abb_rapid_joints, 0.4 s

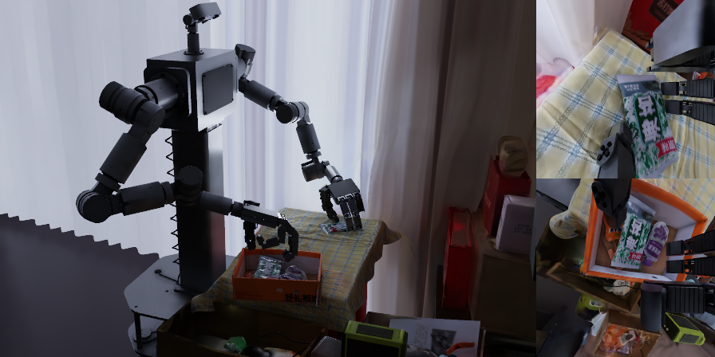R joints -113 53 -123 134 140 34 44, 385 -332 128, -7 -3 -100, -98 17 6, 81, tips -59 -47 147, -82 -139 145, -59 -159 143, -6 -90 63. L joints 21 101 -92 46 54 -64 -2, 507 169 18, -1 0 -100, 84 -55 -1, 66, tips -57 75 134, -74 156 130, -46 169 130, -11 105 33. Camera 907 -1738 897, -32 88 -34, 94 35 0
T_ROB_R: MoveAbsJ [-113.4,53.5,-123.1,133.6,139.8,33.5,43.9], vmax, fine, tool0;
T_ROB_R: g_MoveTo 80.7;
T_ROB_R: Set_thumb [-58.8,-47.3,146.9];
T_ROB_R: Set_index [-82.4,-139.0,145.5];
T_ROB_R: Set_middle [-59.0,-159.2,143.3];
T_ROB_R: Set_ring [-5.6,-89.8,63.3];
T_ROB_L: MoveAbsJ [20.5,100.9,-91.7,45.6,54.3,-63.9,-1.5], vmax, fine, tool0;
T_ROB_L: g_MoveTo 66.1;
T_ROB_L: Set_thumb [-56.6,74.6,134.3];
T_ROB_L: Set_index [-73.9,155.6,129.7];
T_ROB_L: Set_middle [-45.9,169.1,129.7];
T_ROB_L: Set_ring [-11.1,105.0,32.6];

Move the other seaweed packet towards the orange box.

T_ROB_R: g_MoveTo 83.0;
T_ROB_R: Set_thumb [-58.7,-47.7,146.7];
T_ROB_R: Set_index [-81.9,-138.2,145.3];
T_ROB_R: Set_middle [-58.5,-158.3,143.1];
T_ROB_R: Set_ring [-5.6,-90.0,63.9];
T_ROB_L: MoveAbsJ [21.6,100.4,-91.4,41.8,56.7,-62.0,-7.5], vmax, fine, tool0;
T_ROB_L: g_MoveTo 63.6;
T_ROB_L: Set_thumb [-57.5,72.2,136.1];
T_ROB_L: Set_index [-73.4,154.7,129.6];
T_ROB_L: Set_middle [-45.2,167.6,129.5];
T_ROB_L: Set_ring [-11.3,105.1,32.2];
